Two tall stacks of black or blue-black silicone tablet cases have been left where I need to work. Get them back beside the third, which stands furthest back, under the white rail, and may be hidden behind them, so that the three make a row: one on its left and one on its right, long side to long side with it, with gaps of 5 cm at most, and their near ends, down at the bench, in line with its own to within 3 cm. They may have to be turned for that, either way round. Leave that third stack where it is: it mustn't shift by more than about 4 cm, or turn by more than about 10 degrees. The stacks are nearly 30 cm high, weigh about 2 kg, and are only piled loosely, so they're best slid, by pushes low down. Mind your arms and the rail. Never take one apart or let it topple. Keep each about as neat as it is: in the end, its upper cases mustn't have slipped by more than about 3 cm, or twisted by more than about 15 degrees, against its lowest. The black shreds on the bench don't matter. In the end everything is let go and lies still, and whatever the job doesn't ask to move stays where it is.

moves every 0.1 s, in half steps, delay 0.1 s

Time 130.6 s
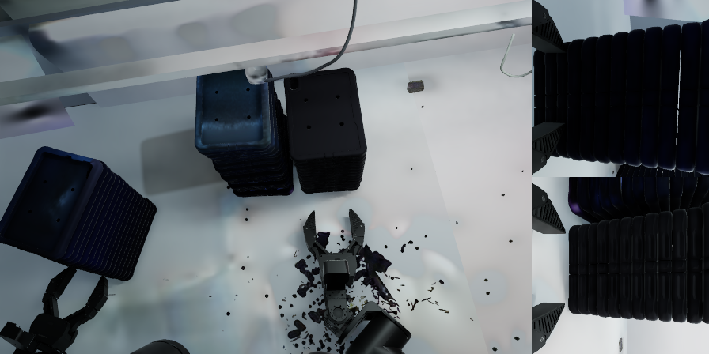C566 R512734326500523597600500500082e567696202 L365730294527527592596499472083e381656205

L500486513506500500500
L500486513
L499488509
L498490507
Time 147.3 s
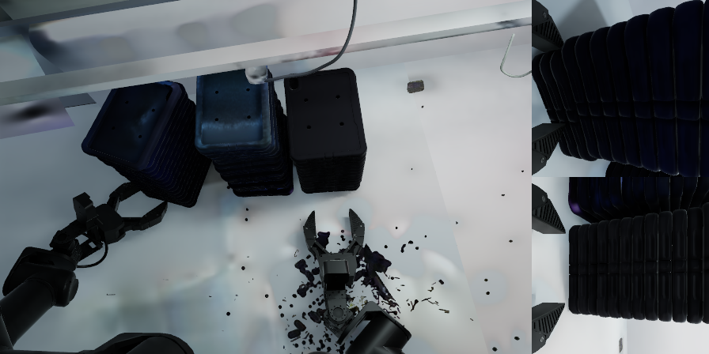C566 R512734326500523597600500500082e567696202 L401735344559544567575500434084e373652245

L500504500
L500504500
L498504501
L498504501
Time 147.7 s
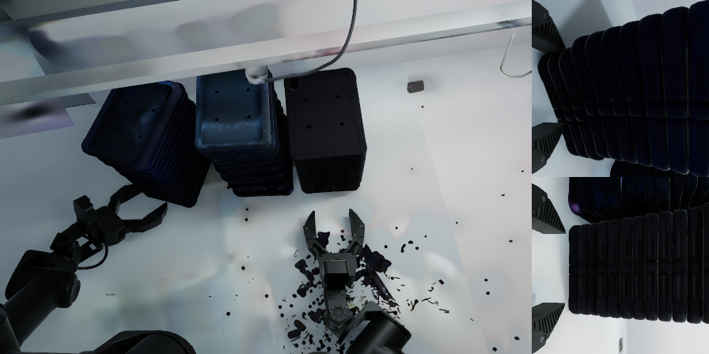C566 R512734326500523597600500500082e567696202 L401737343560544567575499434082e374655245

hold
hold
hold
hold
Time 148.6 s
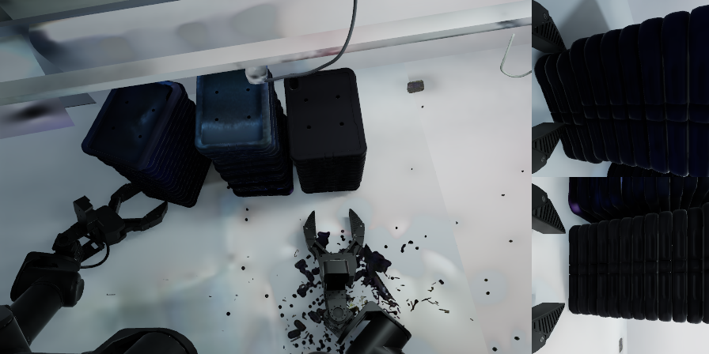C566 R512734326500523597600500500082e567696202 L401737344561541568575500434082e375659244

L531488504
L535486503505498496500
L539486502505496496500
L540482501507494496500
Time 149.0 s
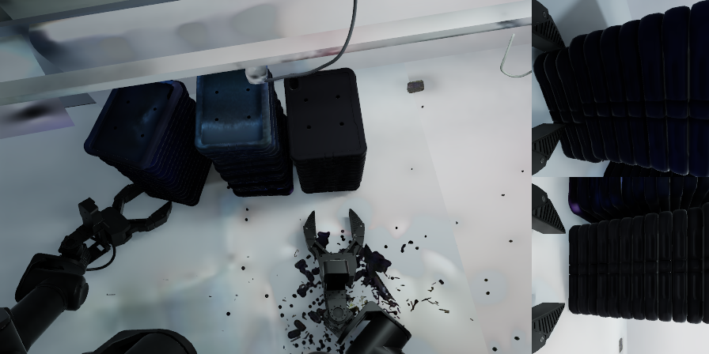C566 R512734326500523597600500500082e567696202 L403737345557540572578500438084e375658243

L540480501507496496500
L542480500506496494507
L543478502506496494500
L544478504507496496500
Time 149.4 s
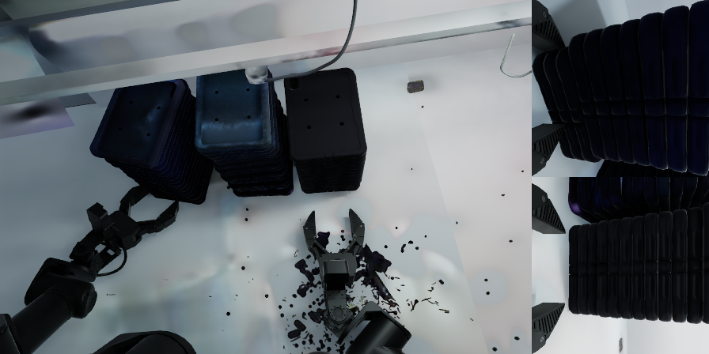C566 R512734326500523597600500500082e567696202 L407737344552538576582500443085e374657240

L544476504507496496500
L544474506507494496500
L542474507507494496500
L542474507506496494500
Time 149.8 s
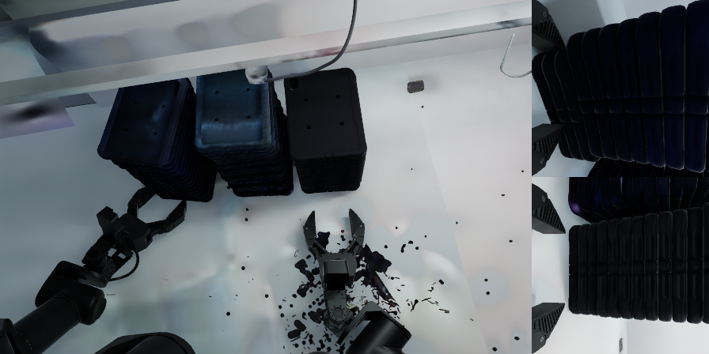C566 R512734326500523597600500500082e567696202 L412736344547536581586501450085e374656238

L541474509508496493500e504510486
L541474509509494495500e506512485
L542472511509494495500
L525476506507500496500
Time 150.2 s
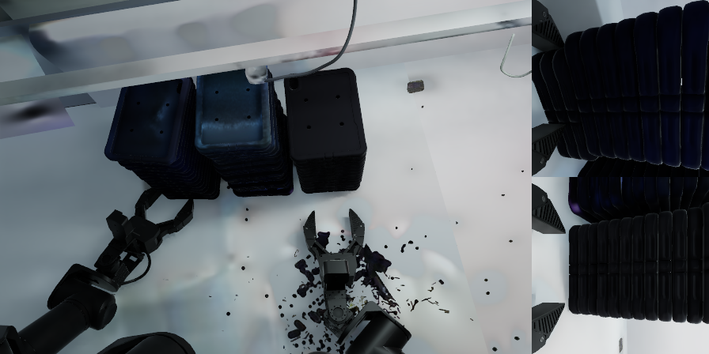C566 R512734326500523597600500500082e567696202 L415735344542534584589500455085e375658236

L508482499505504496500
L491488492
L479496488
L470496474502496499500
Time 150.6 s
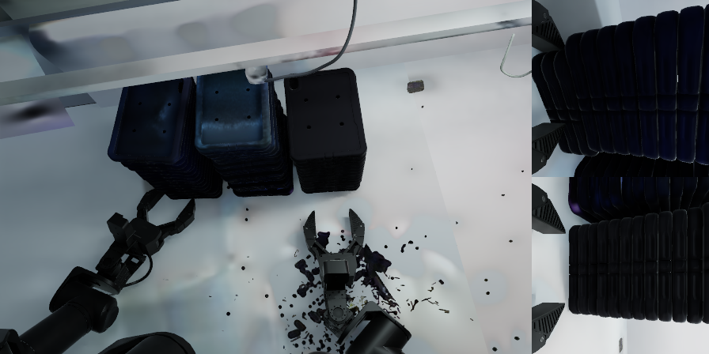C566 R512734326500523597600500500082e567696202 L416735343543532584589500454083e375658234

L469492464
L481490477
L489484480502496499500
L493478481504494499500
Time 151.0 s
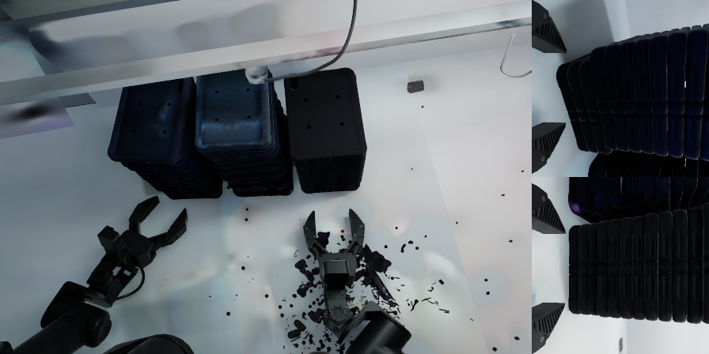C566 R512734326500523597600500500082e567696202 L411735336541533585590500457082e375657229

L497480478e500490470
L497482484504496499500
L497482491
L499484498
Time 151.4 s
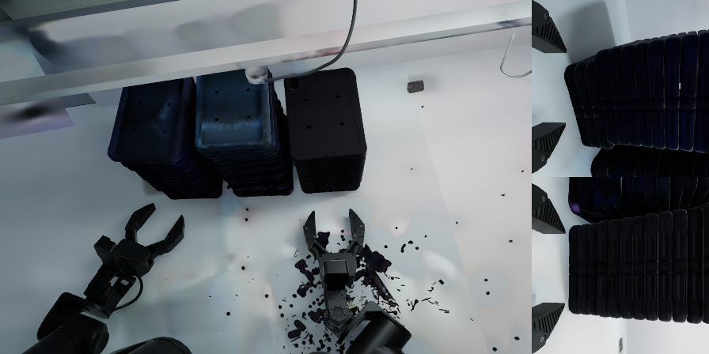C566 R512734326500523597600500500082e567696202 L410734331539533586591500459082e374655225

L500482500
L499482496504496499500
L500482494
L502482493
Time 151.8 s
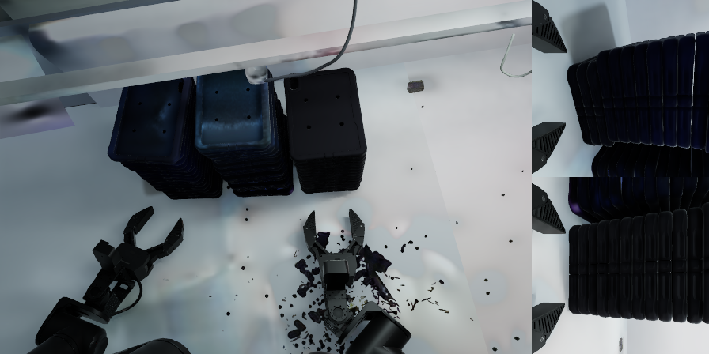C566 R512734326500523597600500500082e567696202 L410733329537533587592500460082e374654223

L500482500
L499486504
L501486508
L501486508
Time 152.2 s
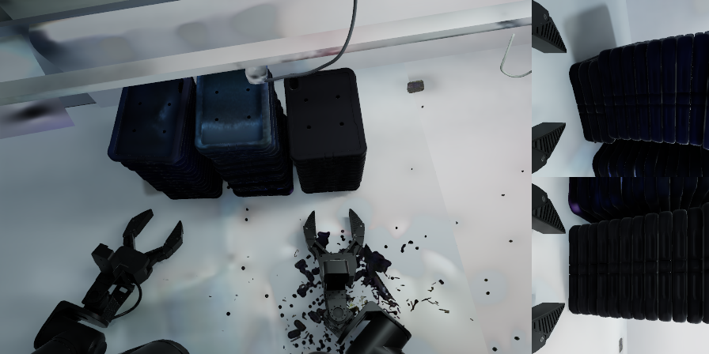C566 R512734326500523597600500500082e567696202 L410733327537533587592500461082e374653222

L501486508
L501486508
L500492506
L499496504
L501496502
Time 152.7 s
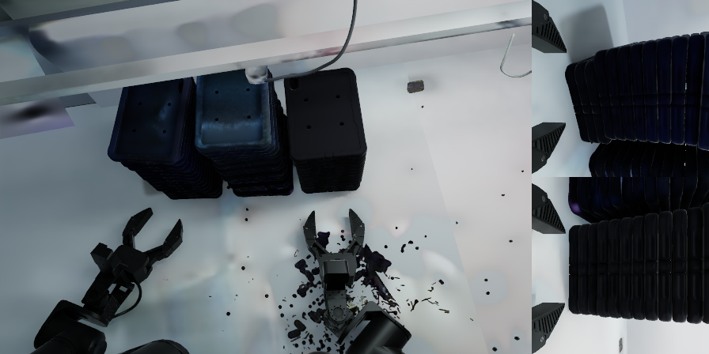C566 R512734326500523597600500500082e567696202 L410732328537532587592500461082e374653222

hold
hold
hold
hold
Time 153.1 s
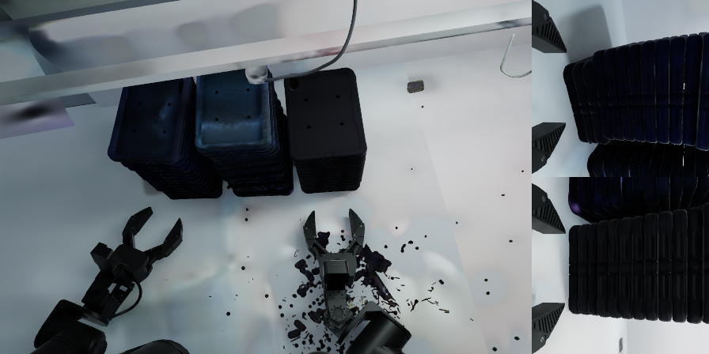C566 R512734326500523597600500500082e567696202 L410731328537531587592500461082e374653222

hold
hold
hold
hold
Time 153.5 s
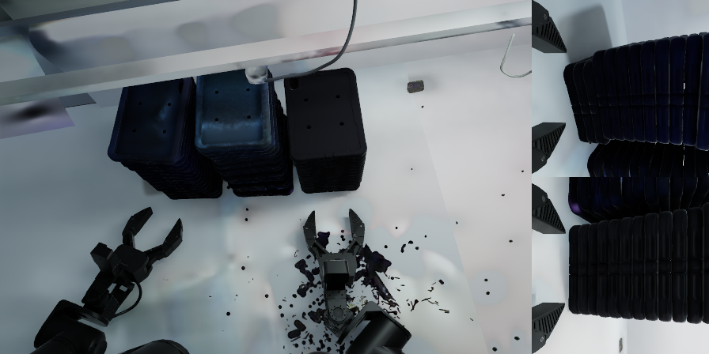C566 R512734326500523597600500500082e567696202 L410731328537531587592500461082e374653222

hold
hold
hold
hold
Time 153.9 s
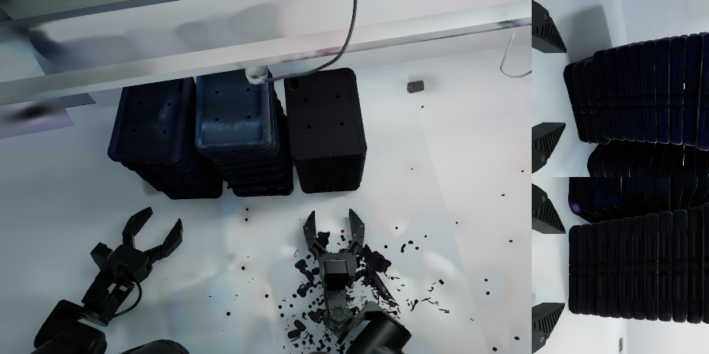C566 R512734326500523597600500500082e567696202 L410731328537531587592500461082e374653222

hold
hold
hold
hold
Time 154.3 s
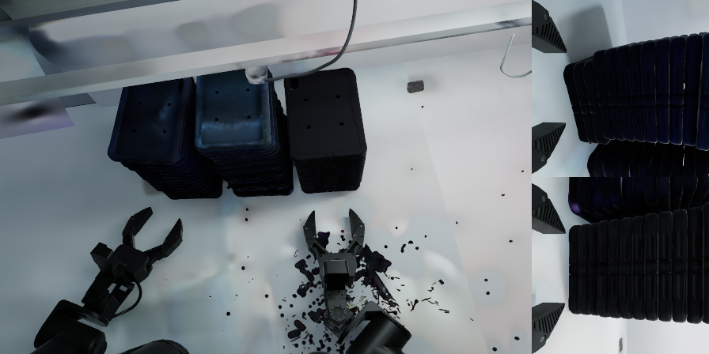C566 R512734326500523597600500500082e567696202 L410731328537531587592500461082e374653222

done
